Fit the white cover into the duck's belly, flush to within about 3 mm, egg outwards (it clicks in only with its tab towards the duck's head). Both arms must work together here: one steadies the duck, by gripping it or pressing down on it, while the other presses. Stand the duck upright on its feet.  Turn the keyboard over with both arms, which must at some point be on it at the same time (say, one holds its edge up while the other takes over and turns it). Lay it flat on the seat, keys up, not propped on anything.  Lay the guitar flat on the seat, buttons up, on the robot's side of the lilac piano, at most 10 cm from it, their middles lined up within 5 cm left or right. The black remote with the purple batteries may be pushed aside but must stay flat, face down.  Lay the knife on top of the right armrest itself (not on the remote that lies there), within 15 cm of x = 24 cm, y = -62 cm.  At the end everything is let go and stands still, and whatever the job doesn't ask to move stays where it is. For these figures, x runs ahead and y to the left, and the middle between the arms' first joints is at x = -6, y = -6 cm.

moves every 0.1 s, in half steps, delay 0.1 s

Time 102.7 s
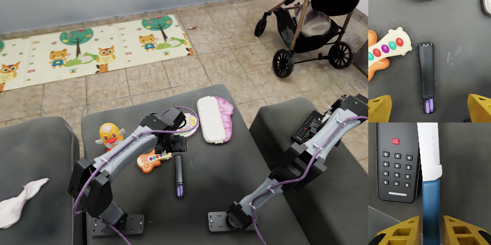C557 R634680344510599510579498439017 L495699344517598513598482502071

R523510464513492495490 L489572476491494524500
R515530476513490495490 L487574476492492526500
R512540481513490493490 L488578475492492526500
R514506494518492487490 L482568478492494526500
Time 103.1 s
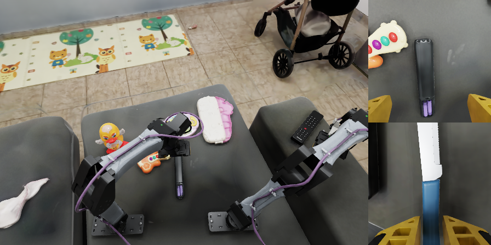C557 R639688335506600507580499440017 L498704342514598513599486503071

R513484504519494482490 L484568476492494526500
R506476511518496484490 L484568476495494526500
R499480513517496488490 L485576472494494527500
R496478510515496490490 L478568474492494526500
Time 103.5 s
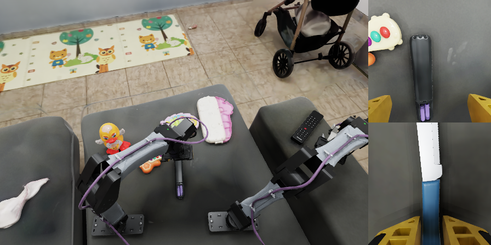C557 R641692334508599509580499441017 L501708340511599513599488503071

R495478509514496491490 L475562479494494524500
R492480506514496491490 L473556482496494524500
R492482506513496493490 L473556480495494526500
R489484506511498494490 L472558477495494526500
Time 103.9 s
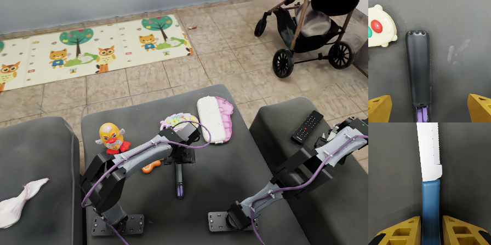C557 R642693335510599510581498441017 L503712339509599513599490504071

R490484505511498494490 L471560478495494526500
R489486503510498495490 L470558477495496526500
R487486502510498495490 L470556480495496526500
R487484502508498497490 L468550481494496524500
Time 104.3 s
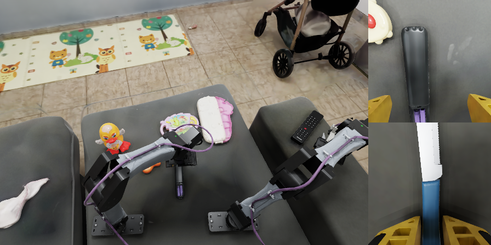C557 R642694335511599511581498441017 L504714337508599513600492505071

R486484503508498497490 L464546483494496524500
R487484502508498497490 L463544484494496524500
R487484502508498497490 L460542484494496524500
R486484503508498497490 L461542483494498524500
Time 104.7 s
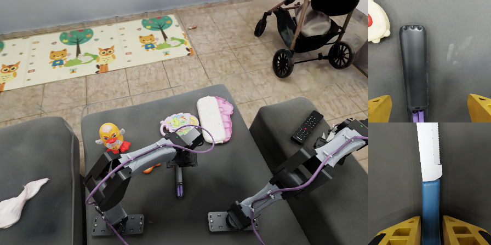C557 R642694335512599512581497441017 L504715337507599513600492505071

R489484503507498498490 L463542484495498523500
R492484503507498498490 L466536484495498520500
R496486504507498498490 L477520489496498513500
R497488503 L487506496499500507500
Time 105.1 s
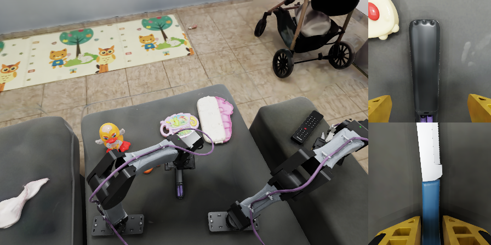C557 R640693335512598514581498441017 L501720336500599512600500506071

R500492503 L493500496
L494500495
L494500495
L494500495
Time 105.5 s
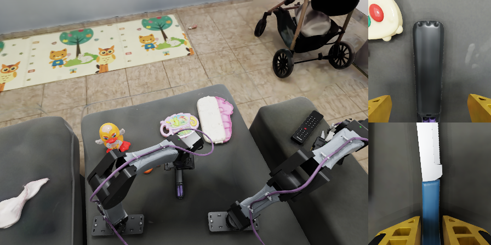C557 R640692336512598516581499442017 L500720336498599512600501506071

L496500496
L497500497
hold
hold
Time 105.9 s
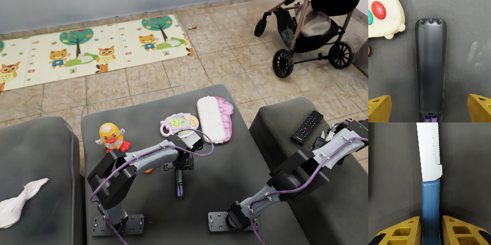C557 R640692335512598516581499442017 L500720335497599512600502506071

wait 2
R503506500 L500516506
R503510500 L500534511499498499500
R503510500 L500542511
R500510500 L506544514
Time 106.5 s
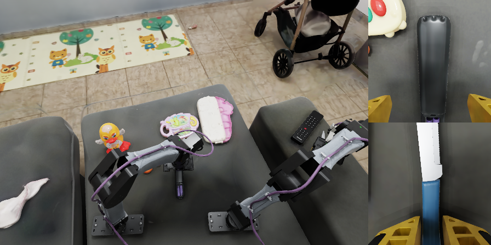C557 R640692336512598516581499442017 L499723335495599510600504506071

R499508499499500501523 L509534520504498493500
R499506499499500501523 L513530524505498491500
R499506499499500501519 L512528522505498491500
R499506499 L511530521505498491500
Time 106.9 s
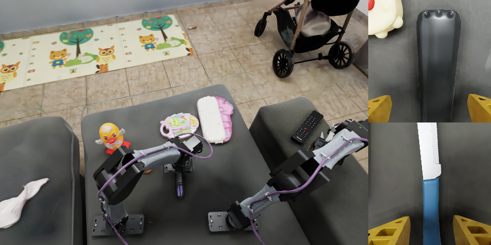C557 R640693336513598516581499442038 L498729335494599509600506507071

R499476499 L509526520505500491500
R499446501 L511522521505498491500
R499416501 L511520521505500491500
R497432500 L510514518505500491500
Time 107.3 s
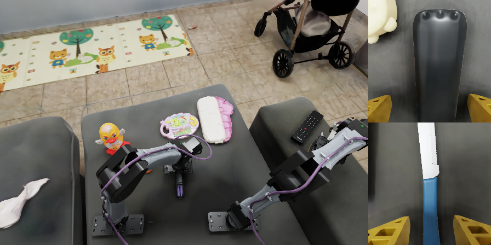C557 R641687336515597518581498442038 L498732335494599509600505507071

R496454510496498504500 L509508517504500493460
R495472523495496509500 L508502515504500493460
R504462540497494503500 L508498515504500493480
R502476532497494503500 L508498515503500494493
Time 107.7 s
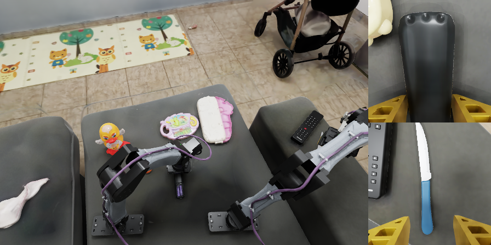C557 R644674338520596521581495442038 L499733336495599509600505507039

R501482542500494500517 L508498515503500494493
R507488554503494497517 L508498515503500494493
R520482572507494493509 L508498515503500494490
R517492560505494494500 L508498515503500494490
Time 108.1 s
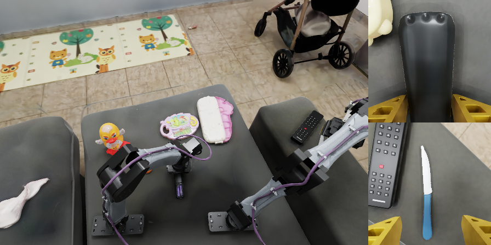C557 R646666345526593526583492445055 L499733336495599509600505507039

R503504561504494498500 L509498514503500494490
R492516561501494501500 L507498513504500496490
R471534569497492509500 L512498490504496496490
R452552568491490516500 L517498467503492497490
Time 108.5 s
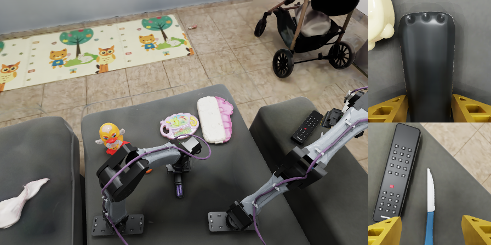C557 R647664354529591531586490449055 L498733336495599509600504507039

R460552548491496516500 L517498464503492497490
R463552553491496516500 L516498454503490497490
R464552562492496514500 L513498446500488497490
R458548579495492511500 L511498436500488497490
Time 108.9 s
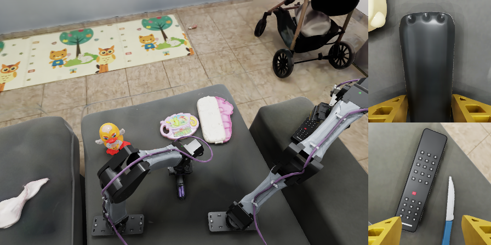C557 R640667362524592531589492455055 L501733334495599511599503510039

R465538566495494509500 L507496446499488499490
R464534562497494506500 L504496443497488497490
R462536561497496506500 L503496442496486499490
R455542571497494506500 L502496433496486499490
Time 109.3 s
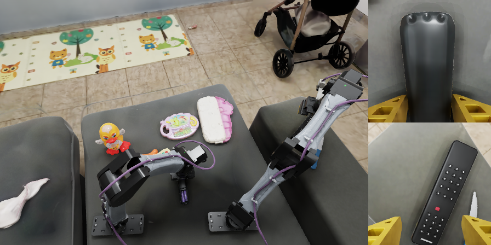C557 R634670372519593532592494462055 L503733329496599513599502513039

R465540563499496504500 L500496442496488499490
R468546572500494503500 L498496441496488499490
R472552576501496501500 L497496439494488500490
R467554587503494500500 L499494431494486500490
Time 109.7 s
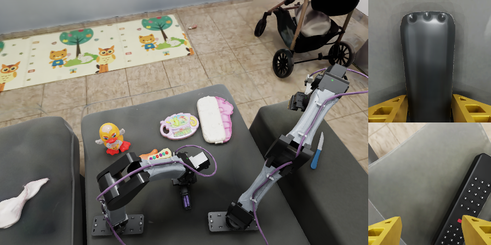C557 R626671380517592535595495468055 L505733324496599513599502516039

R472552576 L495494441494488500490
R468544577503496500500 L489494454496490502490
R467538576504496501500 L485494466494492503490
R459534585506494500500 L484494471494494503490
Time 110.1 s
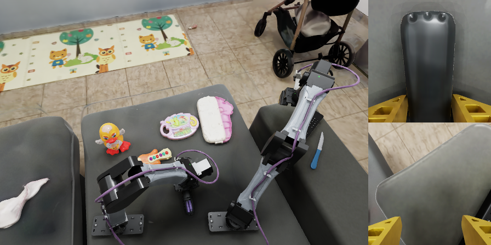C557 R620674390515591538596495474055 L506733319497599513598501519039

R469528570 L484494471494494503490
R465526572507496498500 L482494472494494503532
R461528570507498498500 L485494475494496503532
R451534581510496498500 L487494485497498503521
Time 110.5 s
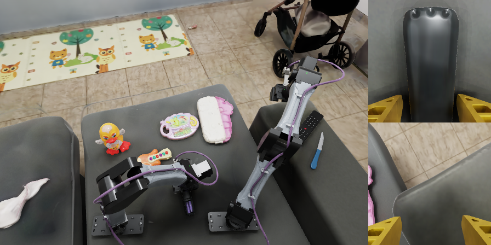C557 R613677398513590541598496480055 L505733317496599512598501521059

R461538568507496498500 L496494496
R458550568506496500500 L499496501
R458554565506498500500
R448552572508496500500
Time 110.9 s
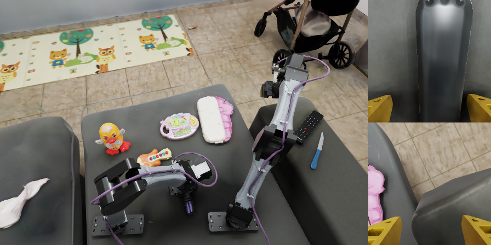C557 R605680406510589544599496485055 L504733315495599511597502522070

R457538563508498500500
R451532564510496498500
R448538564511496500500
R441554565508496500500
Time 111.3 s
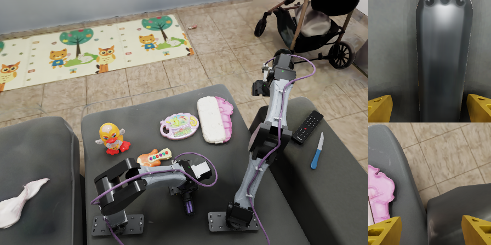C557 R597684413508587548599496490055 L504733315495599511597502522070

R449546554507498501500
R446536557511498500500
R445540558511498500500
R435548560511496500500
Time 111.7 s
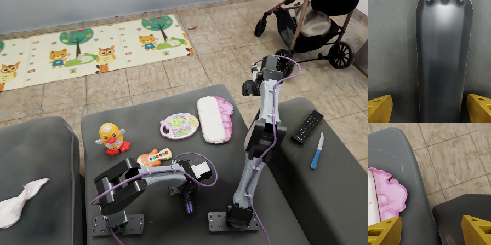C557 R588689419505586550600497495055 L504733315495599511597502522070

R445536553511498500500
R442540553511496500500
R441544551510498501500
R434552553510496501500
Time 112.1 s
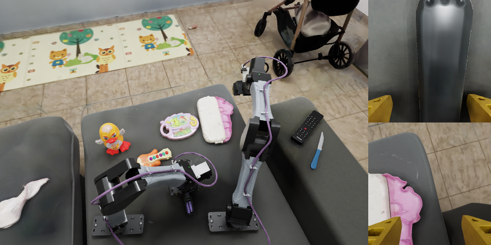C557 R578693424502584554600497501055 L504733315495599511597502522070

R443548545507498501500
R439556544507498501500
R436564544506498503500
R426574546506496503500
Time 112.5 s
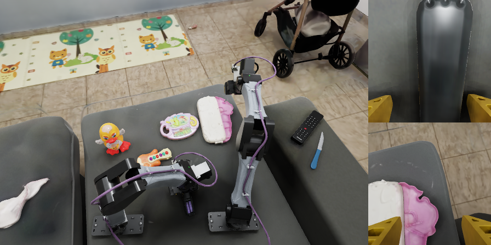C557 R568696429498582558600498506055 L504733315495599511597503522070

R439566541
R436566539506498503500
R435566537506498503500
R429568537506498503500
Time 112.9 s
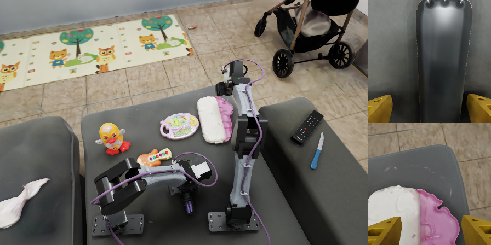C557 R558701432494580560599499511055 L504733315495599511597503522070

R437564534506498503500
R441564530504500501500
R451560525503500503500
R460556525
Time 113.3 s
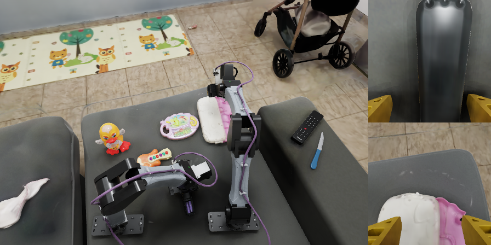C557 R548705435490578562599499516055 L504733315495599511598503522070

R461556521503502503500
R465556519
R468554516
R472548518501502501500
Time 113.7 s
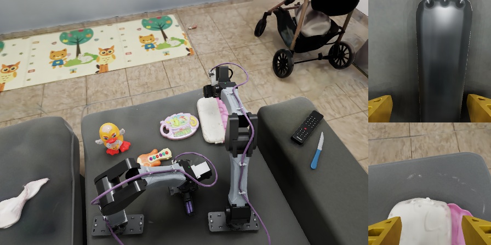C557 R543708436488577563598500518055 L504733315495599511598503522070

R474548516
R475550515
R475552515
R478552512
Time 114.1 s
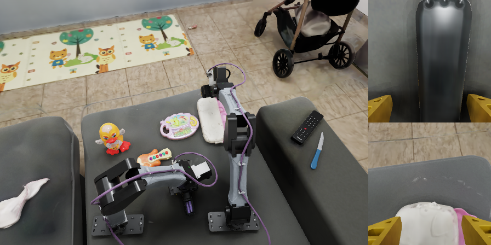C557 R540708437487576564598500519055 L504733315495599511598502522070

R483550512
R489544512
R492542512
R492542512
